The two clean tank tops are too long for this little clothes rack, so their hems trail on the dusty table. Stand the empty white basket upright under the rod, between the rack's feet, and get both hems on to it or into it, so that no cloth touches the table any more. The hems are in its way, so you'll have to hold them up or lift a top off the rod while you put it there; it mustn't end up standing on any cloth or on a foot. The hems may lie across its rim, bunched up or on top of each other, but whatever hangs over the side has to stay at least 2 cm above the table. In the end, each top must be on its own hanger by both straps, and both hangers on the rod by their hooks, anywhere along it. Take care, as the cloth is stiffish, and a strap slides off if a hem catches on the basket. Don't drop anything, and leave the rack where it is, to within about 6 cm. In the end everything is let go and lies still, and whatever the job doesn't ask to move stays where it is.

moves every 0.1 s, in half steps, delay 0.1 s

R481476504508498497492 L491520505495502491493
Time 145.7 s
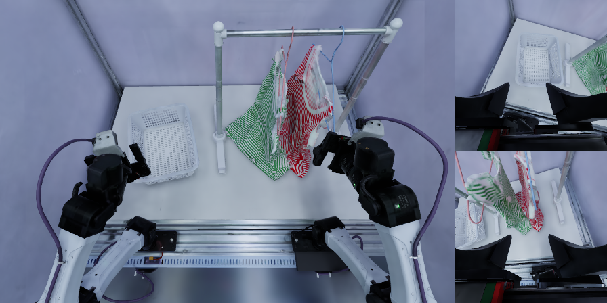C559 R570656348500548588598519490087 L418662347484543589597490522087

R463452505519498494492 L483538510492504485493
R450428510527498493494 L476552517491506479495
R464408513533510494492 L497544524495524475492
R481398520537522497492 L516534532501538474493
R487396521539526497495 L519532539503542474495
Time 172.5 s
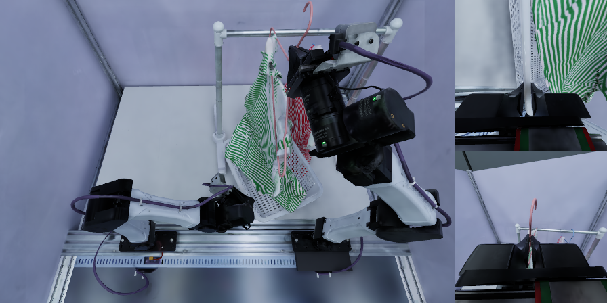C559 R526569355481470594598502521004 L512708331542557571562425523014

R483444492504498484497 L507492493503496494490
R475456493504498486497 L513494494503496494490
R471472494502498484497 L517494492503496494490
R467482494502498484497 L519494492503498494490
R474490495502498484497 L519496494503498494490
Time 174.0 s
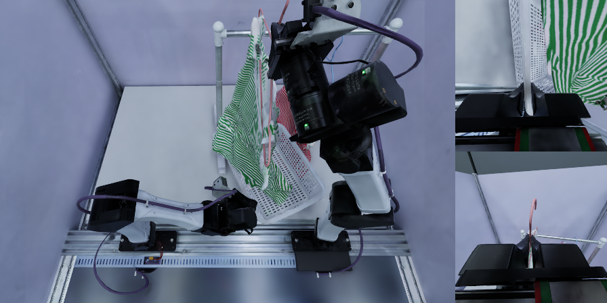C559 R517559355480470593598498520004 L514709330542556571560424524014

R495496493503496494497 L520486499505498495490
R495496493503496494497 L518488498
R495496493503496494497 L512492498
R493498495503496494497 L506498499
R492500497
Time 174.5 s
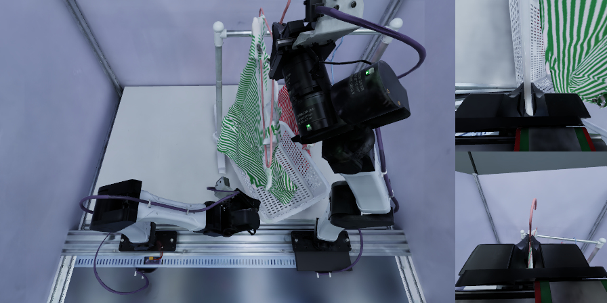C559 R517559355480470593598498521004 L517707329543554573558422523014

R492500499
R492500499
R494498499
R496498499
hold
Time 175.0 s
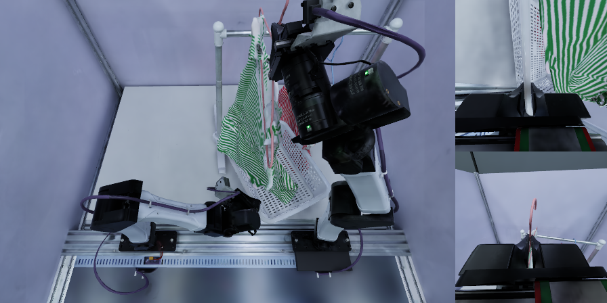C559 R516559354478470593598495521004 L517707329543553573558422523014

hold
hold
hold
hold
hold
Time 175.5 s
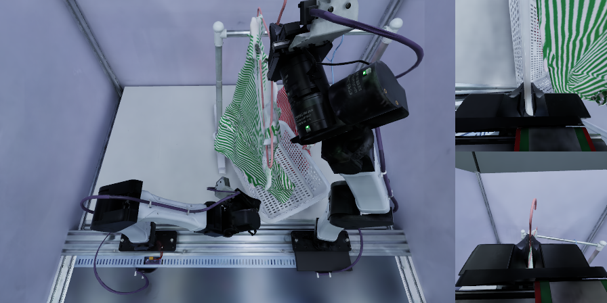C559 R516559354477469592597495522004 L517707329543553573558422523014

hold
hold
hold
hold
hold
hold
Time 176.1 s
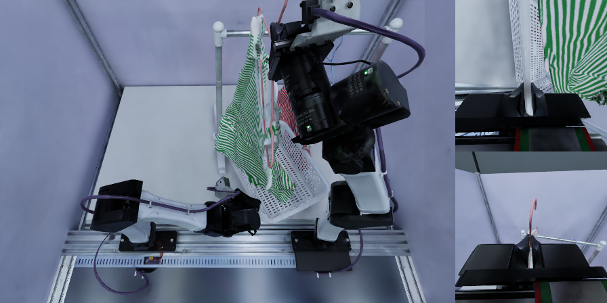C559 R516559354477469592597495522004 L517707329543553573558422523014

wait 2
R500516500 L501500496498500502490
R500530500504500501497 L503498492
R504554499 L505496491496500503490
R517558496505500511497 L504496488
R527554493506500519497 L501498492
R529556494503502521497 L497502494
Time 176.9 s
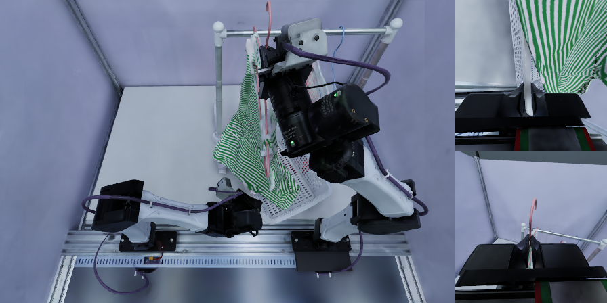C559 R513571355475472593597487523004 L518707329543554573558422524014

R523542497504502519497 L495506495
R518546500500502516497 L494504497499500504490
R516546502498502514497 L494504497501502504490
R516554504497502510497 L494504497
R518536502496502512497 L494504499
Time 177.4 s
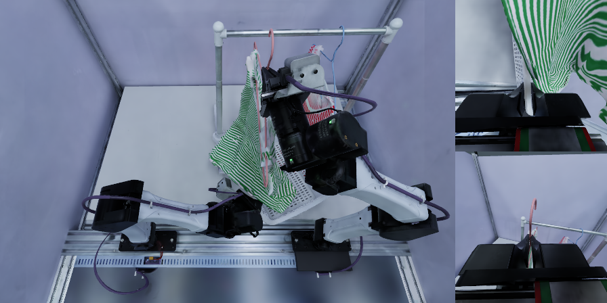C559 R514583354475471592597490523004 L518707328543554572558422524014

R518528504496502512497 L494504499
R518524504498502512497 L494504501503502504490
R517530506497504510497 L494504501
R515530506497504508497 L496502501
R513524506497502510497 L496502501
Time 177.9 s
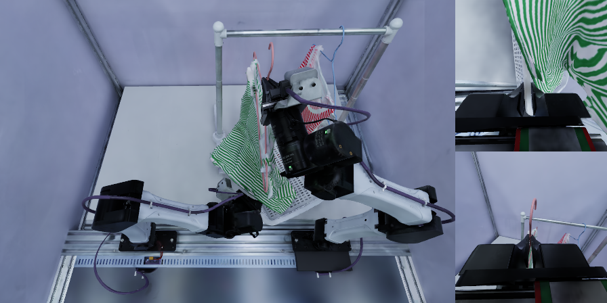C559 R515589354475472593597492524004 L518707328543554572559423523014

R513526508497502508497 L496502501
R513526508497504508497 L496502501
R511524507497504508497 L496502501
R509524507497504506497 L496502501
R507522507498504504497 L496502501
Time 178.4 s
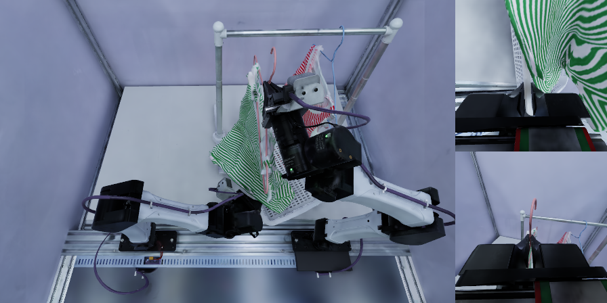C559 R516591355476472593597494524004 L518707328542555572560423522014

R507520507
R507516507
R507514507 L502494500
R507514505 L502494500
R505514505 L502494500
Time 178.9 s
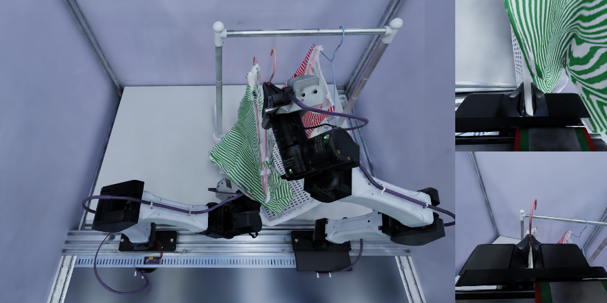C559 R517593355476471593597495523004 L517708328542555572561424522014

R504510502 L502494502
R504506502 L502494502
R504504502 L502494502
R504504502 L502494502
R504504502 L502494502
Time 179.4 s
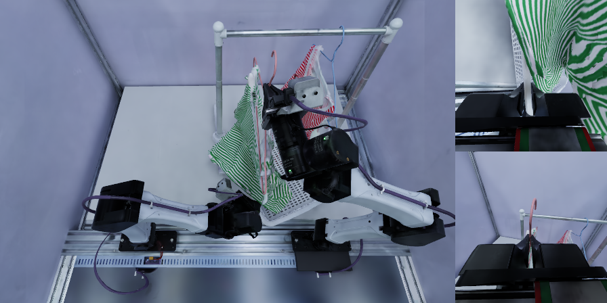C559 R517593355477471593597496523004 L517708328542555572561424522014

R502504502 L502494502
R502504500 L500496502
L500496502
L500496502
L500496502
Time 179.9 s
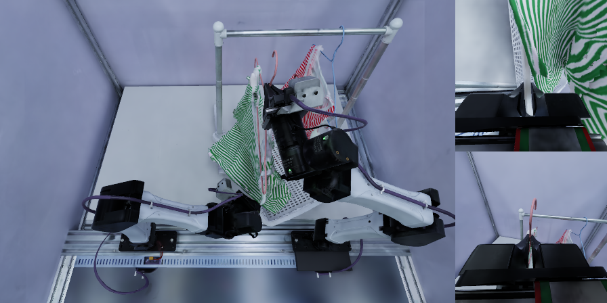C559 R517594356478472593597496522004 L517708328543554572561424522014

hold
hold
hold
hold
hold
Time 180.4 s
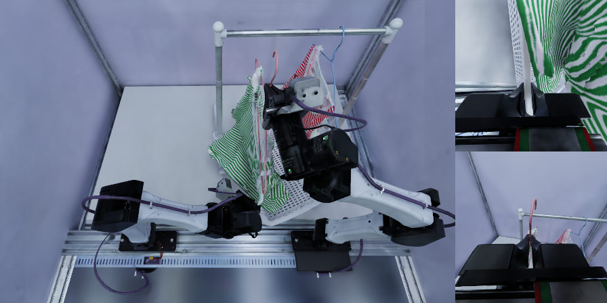C559 R517594356478472594598496522004 L517708328543554572560423522014

R498514518498506500497 L490500517504510501490
R495528536498516500497 L480502534504518501490
R495540556496524499497 L472502547504528502490
R492548565496528499497 L477498555502534500490
R492546563496528499497 L492496547500538498490
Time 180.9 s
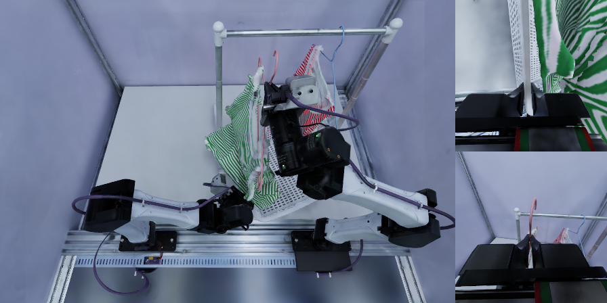C559 R518597360485473595599497515004 L511708334544553572563424517014

R497538554496524499496 L506496531497542496490
R502526545498520502496 L518492516495542495490
R507510527499514504496 L527492497493538493490
R505504523501512504496 L528494489493536491490
R503504521501510504496 L526496487491534491490
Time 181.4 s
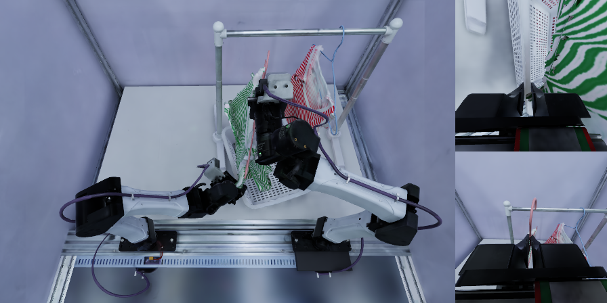C559 R517605369497476597600495502004 L506709344549553569567426510014

R501506522502510502496 L525494493491532489490
R501506522502508502496 L523492495491530489490
R501506520502508502496 L525490493492530487490
R501506520502508502497 L525488491492530487490
R499506520502508502497 L527486491492530487490
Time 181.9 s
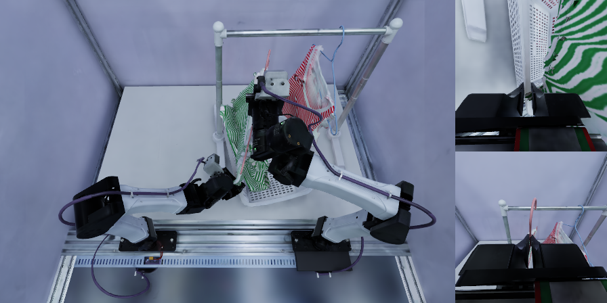C559 R517607373503477597600496496004 L505710347552555566568427506014

R498504516502506500497 L530486486492528485490
R498500512 L533484480492526485490
R501498508 L535482476492524483490
R501496506 L535482476492522483490
R499496504 L533482478492520483490
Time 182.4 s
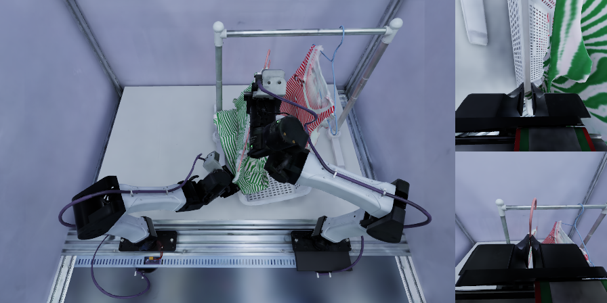C559 R517608374505477597600496494004 L504710348554556563569428505014

R499496504 L533482480492520483490
R499496504 L531484480494520485490
R499498504 L527486479494518487490
L521492480495514491490
L516496484495512493490
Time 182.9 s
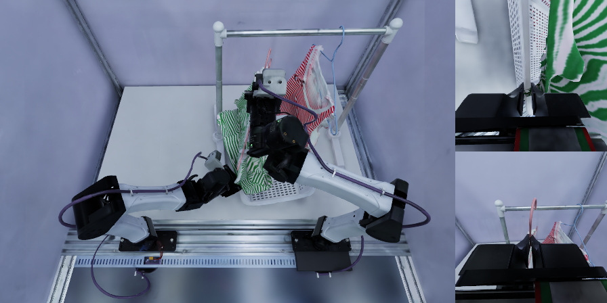C559 R518608375506476597600497493004 L507709348559554560566425502014

L510500487496508498490
L505502491496506499490
L501504494
L498504498
L498504500
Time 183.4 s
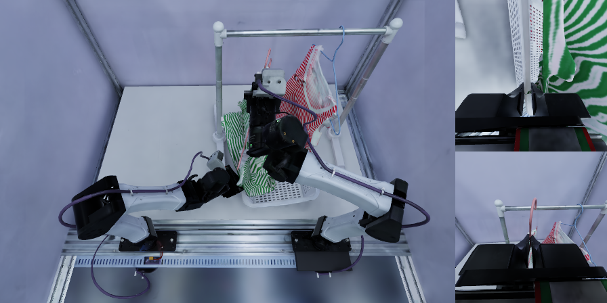C559 R518608375506476597600497493004 L509708346564553556563423501014

L498504500
L498504502
L498504502
L498504502
L498504500
L498504500
L498504500
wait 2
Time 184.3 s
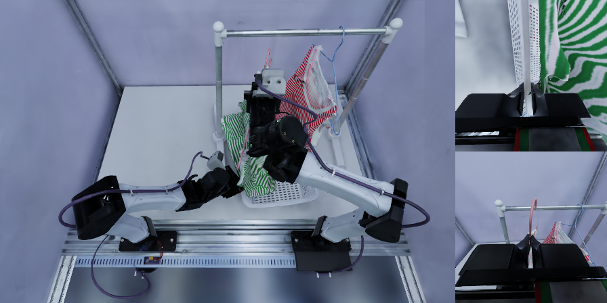C559 R517608375506476597600497493004 L508708346563554556564423501014

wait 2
L502496502
L502496502
R501502524500504502497 L498498532500504498490
R500504550500508502497 L494498562500512498490
R499504554500508502497 L496498564500512498490
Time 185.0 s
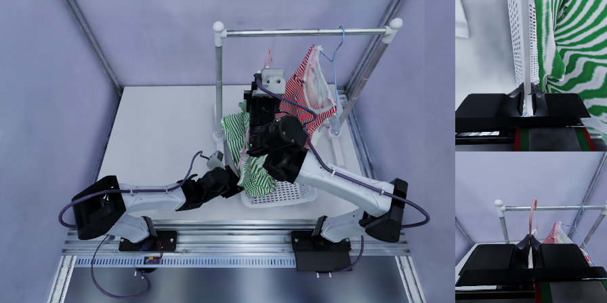C559 R518608377507476597600496492004 L507709347563555555565424502014

R492502561500506502497 L505494569501520496490
R492498561501504506497 L516486563501528492490
R498490550503504508497 L526480546502530488490
R496492560501502508497 L521484553501524490490
R493494568499496508497 L519486557503518490490
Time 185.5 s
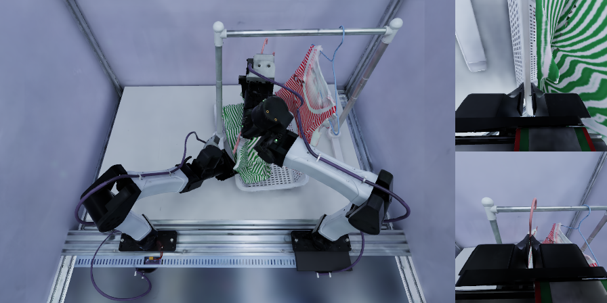C559 R518611389513477597599493485004 L503711363563557553567425501014

R495490554501496508497 L521486541503516492490
R492496560499494508497 L518488551501512492490
R486500563499492508497 L515488554501510492490
R485496551499494508497 L516488544501510492490
R487502553499492508497 L512490546499506494490
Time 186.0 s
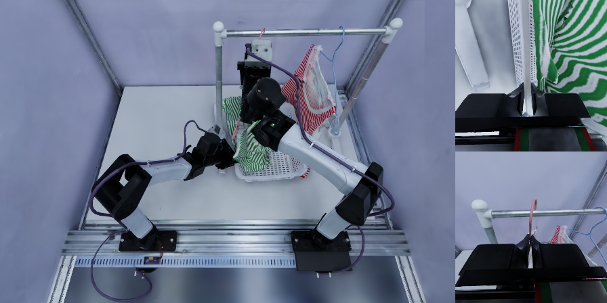C559 R517612402512479597599494487004 L504711375565556552566425500014

R486506547497492508497 L511492540499506494490
R491506541497494506497 L514492534497506494490
R492514533497496506497 L511494528497506494490
R493522523497498506497 L508496517497506496490
R496526518497500506497 L509496511499506496490
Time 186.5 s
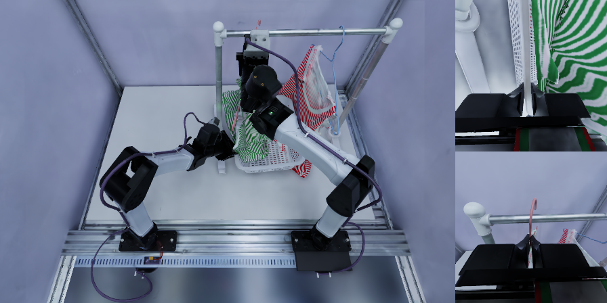C559 R515613411507479598600496492004 L504710383564556553565424501014

R498530514497502506497 L509498505499506496490
R501534510496504503497 L510500501499506496490
R503538506496504503497 L510500501499506496490
R503542506496506503497 L508500501499506496490
R507542505496506503497 L508502499499506496490
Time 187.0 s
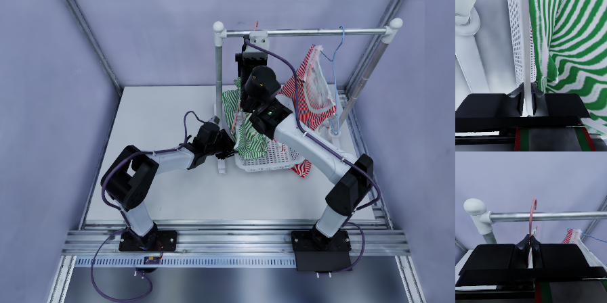C559 R513615412504480598600496495004 L504710384564556553565424501014

R510534503498508504497 L508502499499506496490
R512520502499508506497 L508502499499506496490
R514506500501508508497 L508500499499506496490
R514502498503508508497 L508500499497506496490
R514502498501508508497 L508500497497506496490
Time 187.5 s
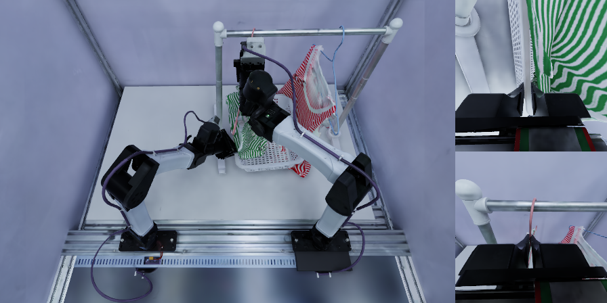C559 R513620413504482598600494495004 L504711385565555553565424501014

R514502498501508508497 L509500495497506496490
R514502498501508508497 L507500493498504498490
R512502500501508506497 L507500491
R510502499501506506497 L505500493
R508502499499506504497 L505500495
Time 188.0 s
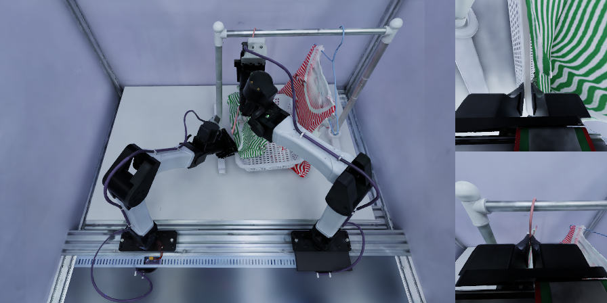C559 R513620413505481598600496494004 L504711385566555551564423500014

R506502499 L502500496
hold
hold
hold
hold
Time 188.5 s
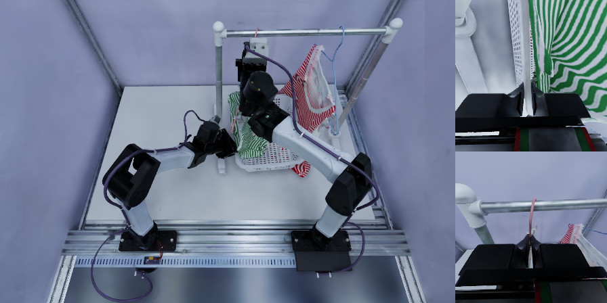C559 R514620412508481598600498492004 L505711385566555551564423500014

hold
R498502500500500498531
R498502500500500498531
R498502500500498498527
R494498499
R494496499
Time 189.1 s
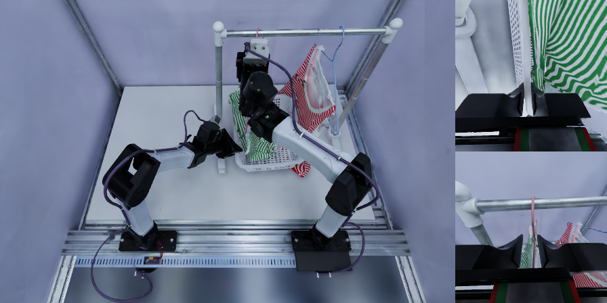C559 R515621412510482598599498490034 L505711385566555551564423500014

R494494499
R494494499
R492486471
R491478442
R493476443
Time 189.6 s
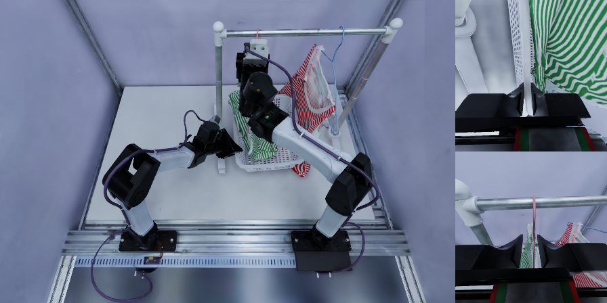C559 R515622412509482598600497490034 L505711385566555551564423500014

R505462428504500502505
R522458426504504502505
R551472432
R576478443500506500500
R565486462
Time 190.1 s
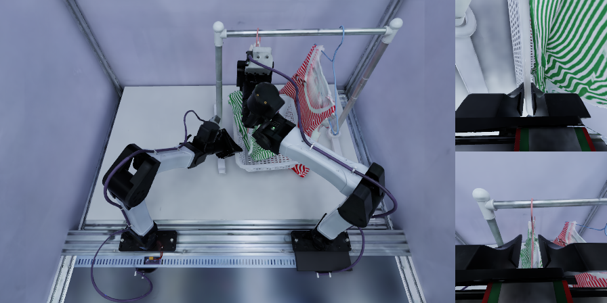C559 R516617400506481598600499493038 L505711385566555551564423500014

R572492475
R576502488
R573516493495502493500
R578510490495498495500
R576504488
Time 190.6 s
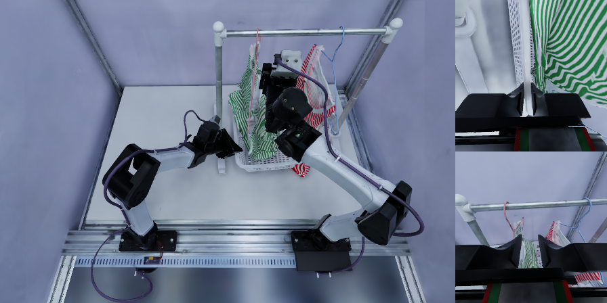C559 R532615395511480597599499489038 L505711385566555551564423500014

R570506489496494498500
R570508489496494499500
R566512490496492498500
R559516496494492497500
R564518500494496499500
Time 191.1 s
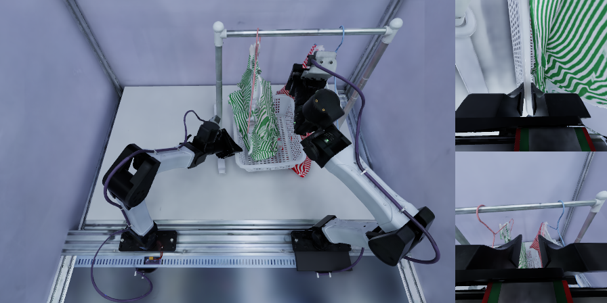C559 R550614392512479597599499487038 L505711385566555551564423500014

R560516504494498499500
R557520509492500499500
R533520508492498499500
R525518509492498501500
R521518511494500501500
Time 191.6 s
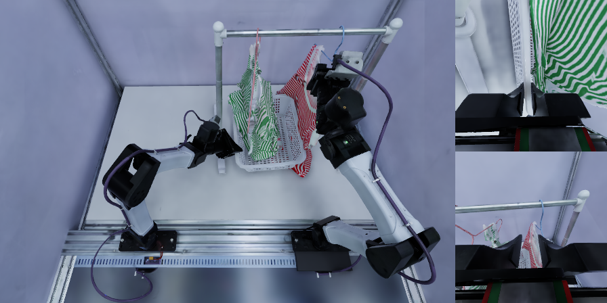C559 R563615393515481597599499485038 L505711385566555551564423500014

R527516512494504501500
R527514510494504501500
R521512509496504501500
R519510509
R517508508496502501500
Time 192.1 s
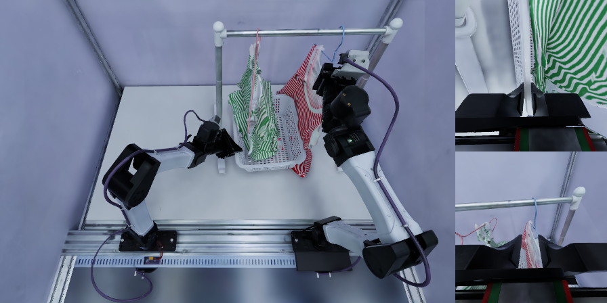C559 R569617394518483597598498481038 L505711385566555551564423500014

R517510510496502501500
R515510510496504501500
R511508509
R505508509
R503508508
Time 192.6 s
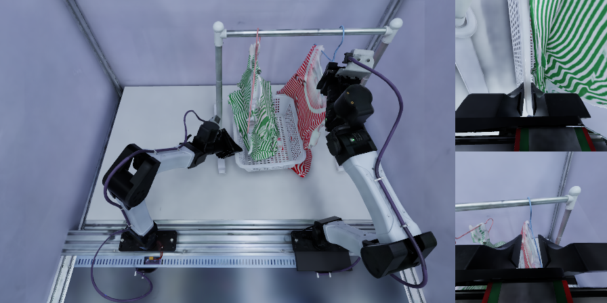C559 R572617394520483596598498479038 L505711385566555551564423500014

R501508508
R499508508
R499508508
R499506508
R501504504
hold
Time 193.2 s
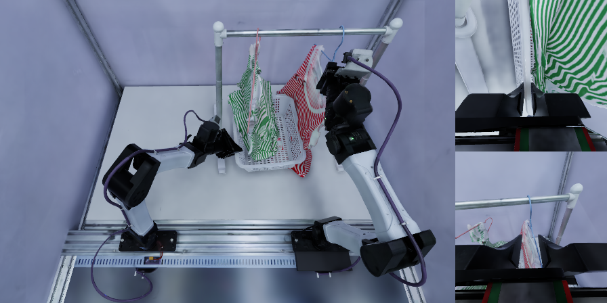C559 R572618395520485597598498479038 L505711385566555551564423500014

R500494498
R500492498
R500492498
R500492498
R500492498
R500492498
R500494498
R500494498
R505496523500500498496
R512498546501500494500
R510500546
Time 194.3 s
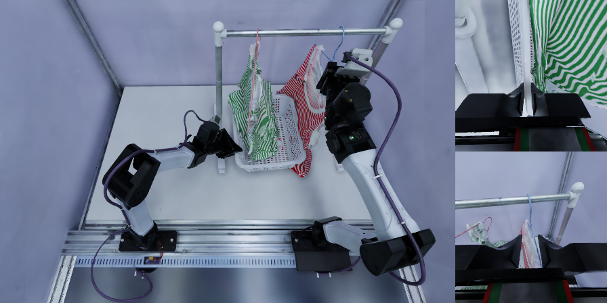C559 R573618397521485597598498479037 L504711385566555551564423500014

R507506551499498492495
R504496545501496492495
R509484543505498491500
R506482531507500493500
R503486525507498493495
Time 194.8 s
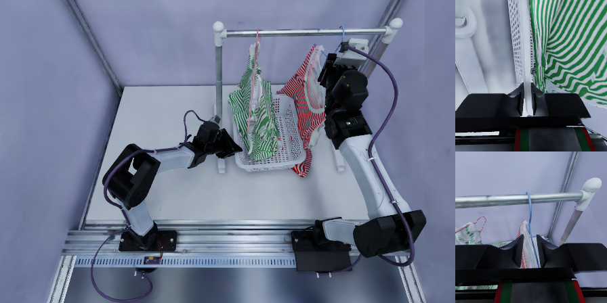C559 R575622407520489597598495479031 L504711385566555551564423500014

R503484521507500493495
R507480521507500493500
R507482523507500493500
R507484521507500493500
R506486519507500493500
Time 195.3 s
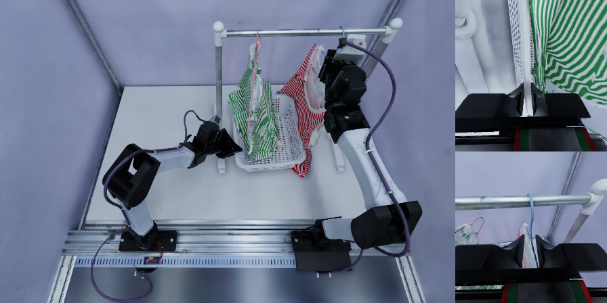C559 R576622411519489598598493480026 L504711385566555551564423500014

R506484519507500493500
R504482515507502493500
R503482510507502493500
R503482504507502495500
R502482502507502495500
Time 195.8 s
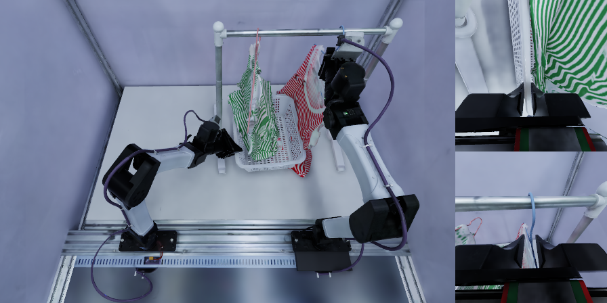C559 R576623414519489598598492480026 L504711385566555551564423500014

R502482500507502495500
R504482501507502495483
R502486500506502497483
R502490500504500499488
R502496500
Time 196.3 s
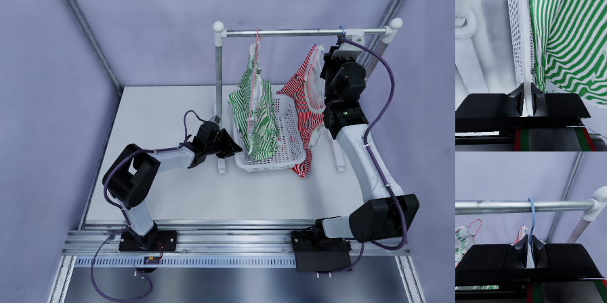C559 R576621414519486597597491480009 L504711385566555551564423500014

hold
hold
hold
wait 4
R500504500498500500491
R500504500498500500491
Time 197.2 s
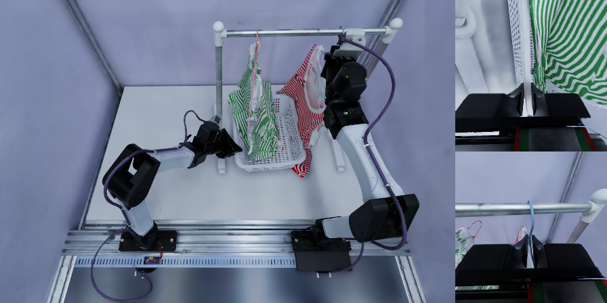C559 R576620414519485597597491480007 L504711385566555551564423500014

hold
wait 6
R500484498500500502496
R502468496501500504496
R509448493505502507496
R516436488507502509496
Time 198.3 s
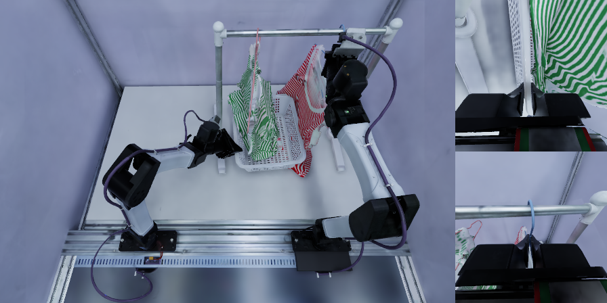C559 R576618414519486597597490480004 L504711385566555551564423500014

R529428478511504509496
R540424471513506512496
R550422456513508512496
R556422445513510512496
R536434452513506510496
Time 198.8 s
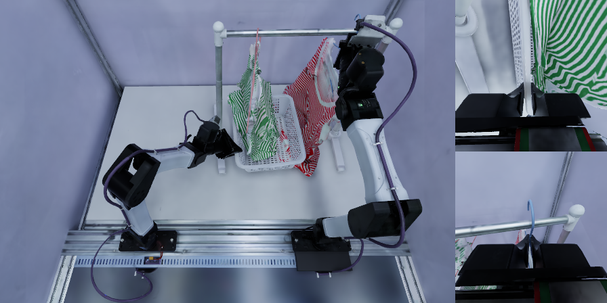C559 R584610412524487596597494475004 L504711385566555551564423501014

R533434436515504508496
R530434421515504508496
R525440429513504506496
R523440416516504504496
R515446411516502504496
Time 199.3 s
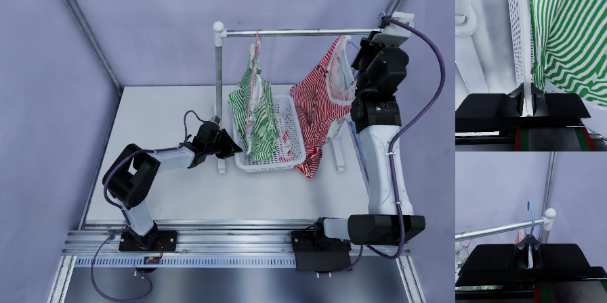C559 R592604403530486594595497469004 L504711385566556551564423501014

R512458423512500504496 L502496502
R511464415512502502496 L502496502
R509472414510502501496 L500496502
R505484428508500503496 L501494504
R502494426 L501494504
